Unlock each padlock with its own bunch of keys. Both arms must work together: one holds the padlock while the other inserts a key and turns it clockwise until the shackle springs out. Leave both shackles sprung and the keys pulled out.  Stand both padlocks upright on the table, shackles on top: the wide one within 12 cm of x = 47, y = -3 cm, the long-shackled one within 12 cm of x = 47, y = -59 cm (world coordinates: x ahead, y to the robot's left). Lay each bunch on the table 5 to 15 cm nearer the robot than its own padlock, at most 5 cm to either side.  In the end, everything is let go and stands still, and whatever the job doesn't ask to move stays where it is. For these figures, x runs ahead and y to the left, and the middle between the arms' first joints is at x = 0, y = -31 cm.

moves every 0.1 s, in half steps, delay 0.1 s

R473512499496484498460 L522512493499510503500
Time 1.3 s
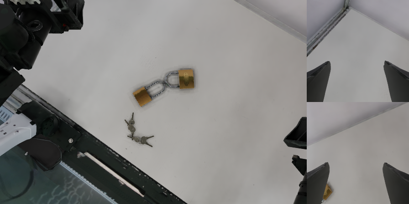C579 R588619255557519580569542441083 L446619334519519596596475486083

R446526498494470495460 L545526484502522506500
R421538498490456492460 L565538478501532509500
R404534498490446490483 L571542476502536511500
R397528502492440488488 L572534477504538509500
R395532502492438488500 L574526481508538509500
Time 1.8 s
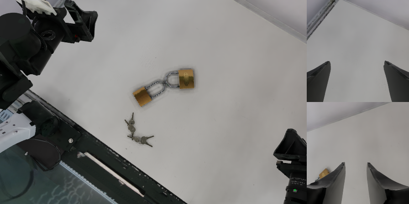C579 R579625254544523587578539451030 L454626330531523592594478474083

R393536503491438487500 L576530480508538509500
R392538501491436487500 L577532479508540509500
R392536501491436487500 L579530477508540509500
R394536497492436488500 L577526479510540508500
R393536496492438488500 L579524477511540505500
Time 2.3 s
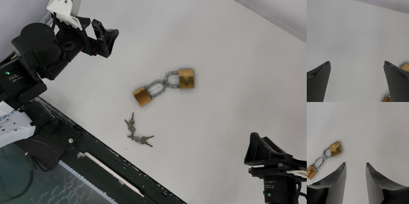C579 R562633254514527595592533477028 L467634326550526583587483453083

R393536493492438488500 L578524476511542505500
R393536493492438488500 L578524476511542505500
R396534494494438487500 L580518475512542504500
R398540492492438488500 L581520473511542505500
R399546491490438490500 L580524472511542505500
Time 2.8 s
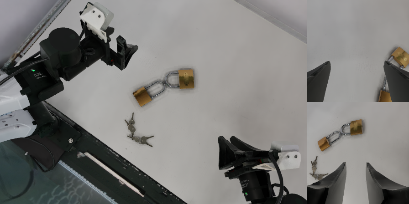C579 R544640254483533593596528508028 L481643321566531569574488434083

R400546488490438490500 L580524472509542503500
R400544488492438491500 L578520473511542502500
R399542487493440490500 L580518472513544501500
R399540487493440490500 L580512472512544499500
R402536487496440491500 L583508472513544498500
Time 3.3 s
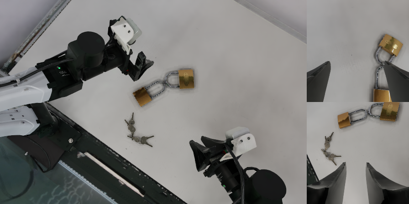C579 R527649252455542579589525538028 L494653316577537551558492419083

R406534490497440492500 L587500475512544497500
R406526494498440494500 L592492476514544495500
R404516498501440494500 L593492477513546494500
R403504503507438495500 L591496477514546495500
R403502503507438495500 L588500473512546497500
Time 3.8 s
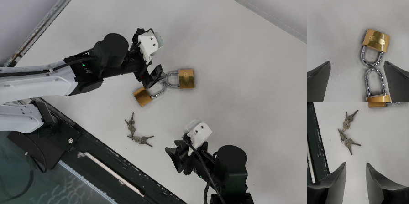C579 R510661249435553555574527562028 L507662310585542532538494408083

R403508501505438497500 L586504473512544497500
R406510497502440499500 L581502473511542495500
R429502495503454501500 L562494481510532493500
R439504493501460502500 L551494487509526492500
R446502496502466503500 L546492490509522492500
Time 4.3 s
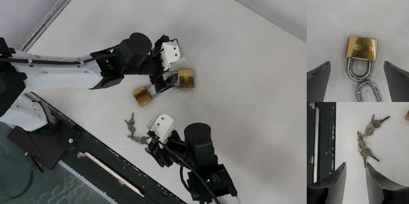C579 R496667249424557531553526581028 L518668306588546514518496402083

R444504497501466504500 L548494492509520492500
R453500496501472504500 L540494492509516492500
R462498497502478506500 L533490495509512492500
R468496500502482506500 L530488499508510490500
R470498501502484506500 L530486501508508490500
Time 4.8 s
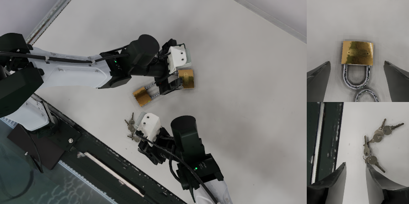C579 R490671249422559521544527586028 L522671305588546509512496401083

R469498504505486507500 L530488501508508490500
R470494506506486508500 L529488500508508490500
R470492509506486508500 L530486501508508490500
R471494510506488508500 L528486502508508490500
R471488508506488508500 L527482504508508490500
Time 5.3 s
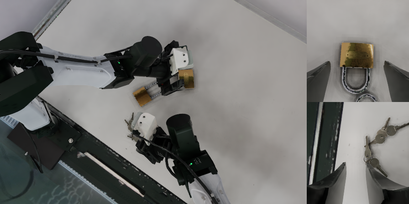C579 R489675249422560518542528586028 L524674304588546508511496401083

R474480508508488509500 L523480501508508490500
R476476507508490509500 L523478501508508490500
R478476507507490510500 L522476500508508490500
R478478507507490510500 L520478501508506490500
R479478505506490508500 L520478501508506490500
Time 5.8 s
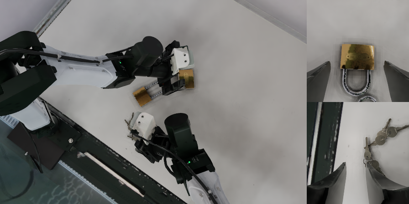C579 R488676249422560517541528587028 L525674305589546508511497401083

R481480504506490508500 L517480500506506491500
R487488502503492505500 L513486501504504495500
R494496499 L506494501
hold
L497504499
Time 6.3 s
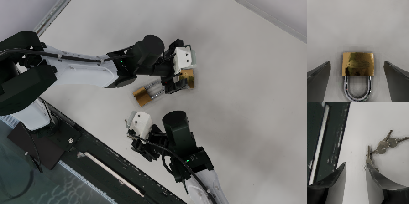C579 R485673250419556516536527590028 L527671305591541507508499400083

L497506499
L497504499
L497504499
L497504499
L497504499
L497504499
L497504499
L497504499
L497504499
L497504499
L497504499
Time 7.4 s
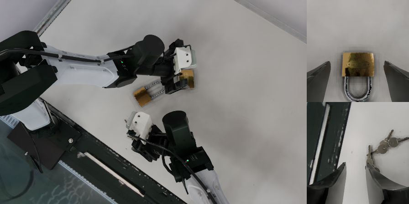C579 R485673250419556515535527590028 L527671305591542507508499400083

L497504499
L497504499
hold
R492514513 L511520498500502500500
R487526523500498500500 L522534497
R485526525 L523532499
R486524522 L526524502
R486518519508496502500 L528502510505502489500
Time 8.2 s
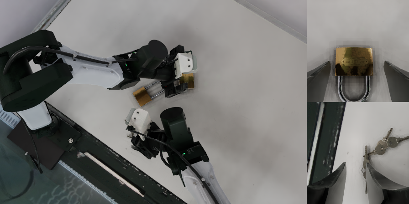C579 R485678251419558513536530588028 L527679303588547504506497400083

R485514517509496503500 L531494513505500487500
R487516513508496502500 L525496512507500488500
R490514510509496503500 L520496508505500489500
R491510508509498503500 L518494509505500489500
R492510506507498503500 L517492508505500489500
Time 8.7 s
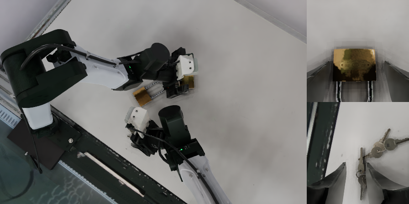C579 R484682253419558513535529589028 L529683304589546504506497400083

R494514502506498501500 L515494507505500489500
R496518498 L515496507503500491500
R495518496 L512498507503500491500
R497516495 L511498505503500493500
R497512492 L507496503
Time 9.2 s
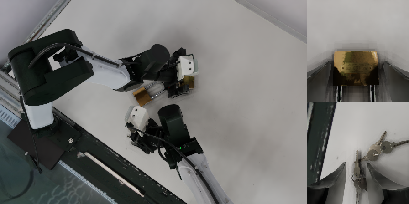C579 R483683254419557514535528590028 L531685304590544505506499400083

R497510492 L504496502
R499510491 L504498502
R498510489 L504498502
R498510489 L504496502
R500510490 L504496502
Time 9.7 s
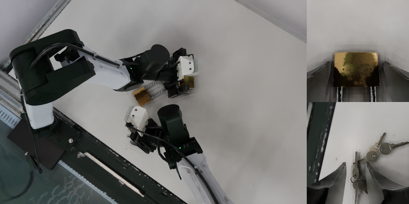C579 R483683255419556514534527590028 L531685304590543505506499400083

R501508494 L503496501
R502504499 L503496501
L503496501
hold
hold
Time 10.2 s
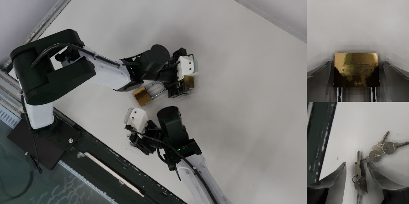C579 R483684254419556514534527590028 L531685304590543505506499400083

hold
R502500499500500500472 L501498502501500497460
R502500499500500500472 L501498502501500497460
R502500499500500500482 L501498502502500499460
R504504499 L500498500500500500460
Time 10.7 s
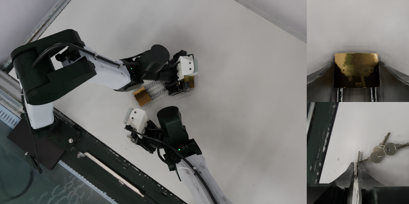C579 R482684254418556513533527591004 L531685304591542505506499400067

R504504499 L500498500500500500460
R504504499 L500498500500500500460
R504504499
R504504499
R504488499 L500474500
R504472499 L500450500
R503448501 L494430499496502501490
R503424501 L492412498491502501490
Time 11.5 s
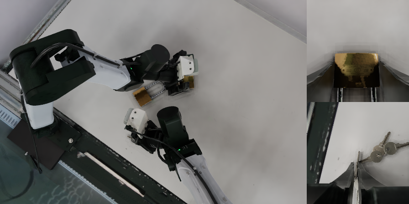C579 R483684253419557513533527590003 L531684304590544505506498400067

R503400512507500503497 L487402499481506501490
R505382525515500507497 L483402497472508502490
R520392540527500511497 L469414497463508506490
R533410545532500512497 L457428491456510511490
R550430555540502512497 L450436481450512512490
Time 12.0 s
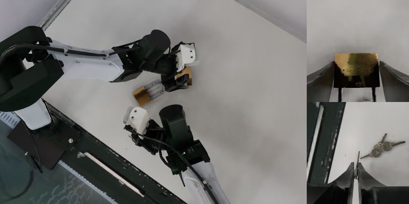C579 R485673254420558516535523591003 L527674304587549497504486401067

R552438559546500514497 L449438475449514513490
R552440559552496515497 L448434470446516513490
R550440558556492518497 L447430468446516513490
R547436562561490519497 L446428467445516511490
R546432563564490519497 L444426464445516511490
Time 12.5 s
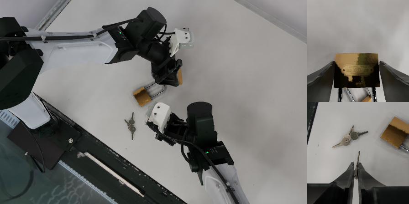C579 R499670264421552532540504592003 L518669304580556478504459409067

R546432563564490519497 L440428461443516512490
R544432564563490518497 L438428460440518512490
R546434563565488516497 L437432458439520513490
R543444560561488514497 L436442456439520513490
R528456541547488512497 L445462455447516512490
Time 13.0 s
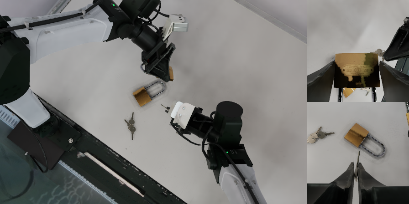C579 R511664276419535547542478588003 L510659303574554460504437423067

R522456536542488512497 L446464452449516513490
R517452532541488511497 L450460455452514511490
R521456531538488510497 L457450462454512507490
R516464520528490510497 L463454467461508503490
R506462520525490507497 L470460467467506501490
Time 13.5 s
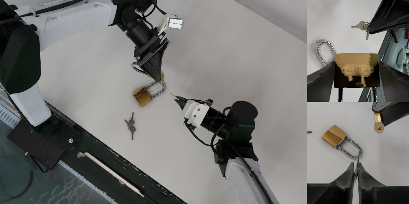C579 R517662283418523553543462582003 L503657300566552446507424435067

R498460518525490507497 L481464469472504498490
R495464518522490507497 L489466474476504497490
R491466516515492507497 L491466477478502496490
R486468512510492508497 L493468478479502495490
R481464511509492506497 L492470481481500496490
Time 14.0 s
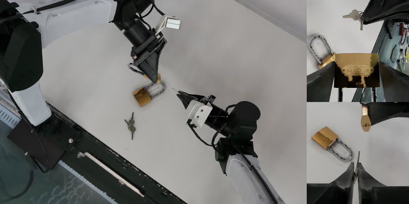C579 R518660286418517554542455579003 L501656299565550442507421439067

R479466512507494507497 L493476483483500497490
R479470512506492505497 L495482489489500498490
R482470510506494505497 L497488492493500497490
R489474512505494504497 L499494496
R492472513506496505497
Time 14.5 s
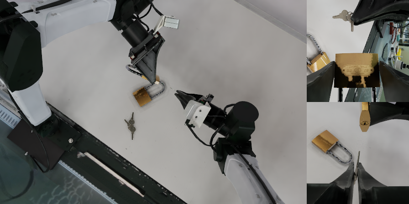C579 R516659286417516553541454578003 L501653297565544438505416446067

R492472513505496504497
R492472513505496504497
R492474510505496504497
R493482505502496503497
R494492499
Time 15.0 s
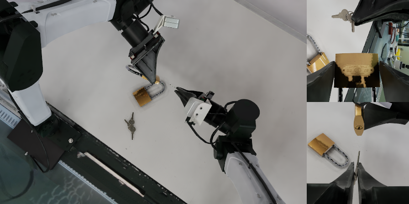C579 R516657288417514554542453578003 L501652296565543438505416446067

R495496496
R498498497
hold
hold
hold
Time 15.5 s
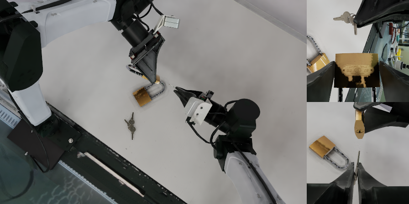C579 R515656288416513552541454578003 L501652297566543438504416446067

hold
hold
R492498506509498492497
R482494510516494481497
R476492511522494475497
R476496511521494474497
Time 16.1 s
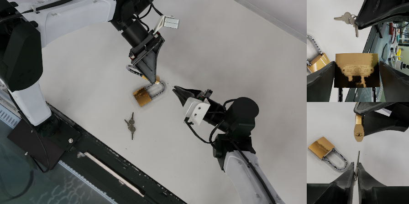C579 R513655288415514550538449578003 L501653297566543438504416446067

R488498508515500480497
R497496509512502482497
R497492509510504486497
R498488508509504489497
R496488508507506493498
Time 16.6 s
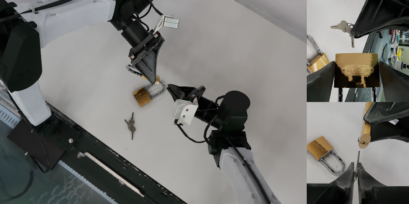C579 R510656290414518547529442576003 L501652297566543438504416446067

R496486508505506494498
R497484509505506494498
R494484509507506495498
R498484508507506495498
R502486506505506497498
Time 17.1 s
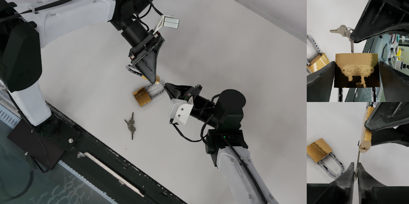C579 R507656290414519547528441575003 L501652297566543438504416446067

R506486505505506497498
R506486505505506497498
R506486505505506497498
R506486505505506497498
R506486505505504497498
R504486502505504497498
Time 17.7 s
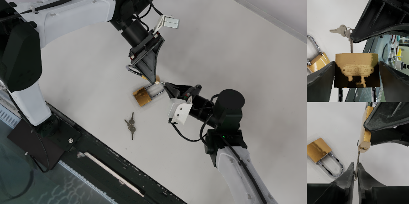C579 R508656291415519549529440575003 L501652297566544438504416446067

R503488501
R500494500
hold
R499506498
R499506498
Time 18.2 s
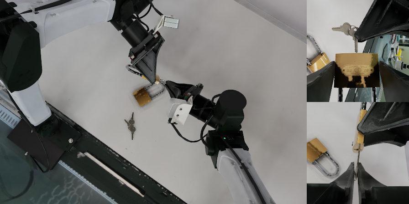C579 R508653291416519551529438572003 L501652297566544438504416445067

R499506498
R499506498
R500504500
R500504500
R500504500
R500504500
R500504500
R500504500
R500504500
R500504500
R500504500
R500504500
R496502501
R489500502
R483498504
R481498508
R484496509
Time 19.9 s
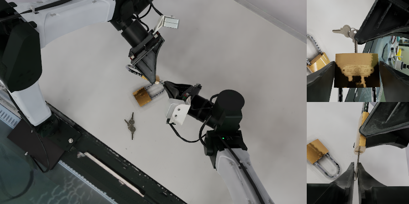C579 R507653291416520550529438573003 L501652297565544438505416446067

R487496509
R487496509
R490498507
R491498508
R493498507
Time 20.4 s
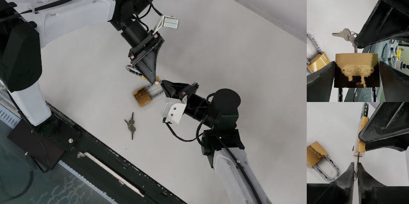C579 R505653292416520550528437572003 L500653296565544438505416446067

R495498506
R495498506
R495498506
R496498505
R497498502
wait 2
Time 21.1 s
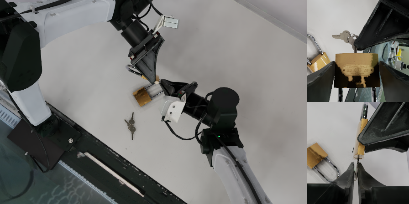C579 R504653292416520550529438573003 L500653297565544438505416445067

R499498503489496505498
R501496504475492510498
R502496503463488513498
R504496499457486515498
R508498494454486517498 L501498494
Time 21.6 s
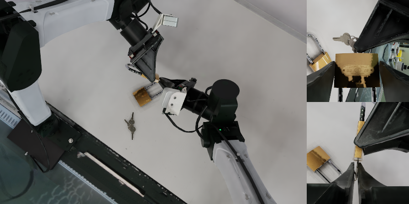C579 R503652294414522546529448580003 L500653298566544439505417445067

R507500493454484517498 L501498494
R512500492452484518498 L501498494
R512500492452486518498 L501498494
R512500492452486518498 L501498494
R512500492452486516498 L501498494
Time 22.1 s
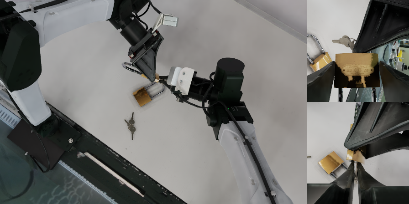C579 R503652295408524532526475593003 L500653298566544440505417445067

R512500492452486516498 L501498494
R512502492454486517498 L501498494
R512502492469490511498 L501496494
R512502489486494507498 L501496494
R511500488509500499498 L501496494
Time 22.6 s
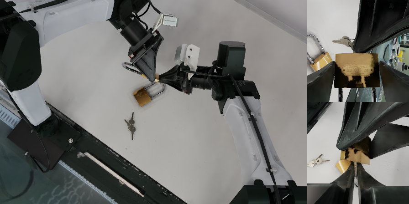C579 R503652295404523518520505598003 L500653298566544440505417445067

R511500488527506494498 L501496494
R511500488541510489498 L501496497
R514498488548514484498 L501494497
R511498495548516482498 L499494503
R511498498550516481498 L498494508
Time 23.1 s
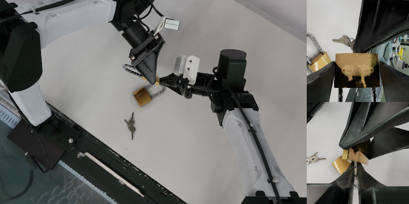C579 R503652293405522524522490597003 L501653296565545439505417444067

R511498498550518481498 L499494506
R511500498550518481498 L501494504
R511500498550518481498 L501494504
R511500498550518481498 L501494504
R511502498551518479498 L502496503
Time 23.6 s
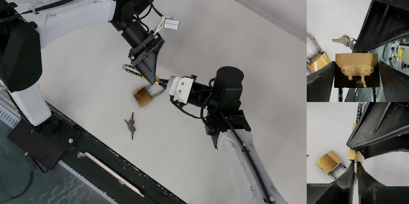C579 R503652293410522537527462588003 L500653296565545438506417445067

R511504495551518479498 L504498502
R517504493538514484498 L503498501
R522506493524512489498
R530508491512508492498
R537512487507506493498
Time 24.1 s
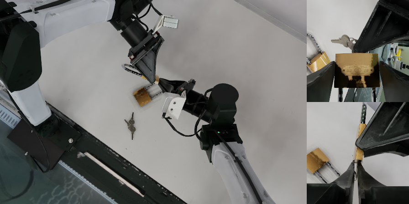C579 R503652293413518547529441575003 L500652297565544438505416446067

R546514483503506493498
R553518478501506494498
R550518478499506496498
R547522477495506496498 L497504502
R544524482492508496498 L494508502502500506490
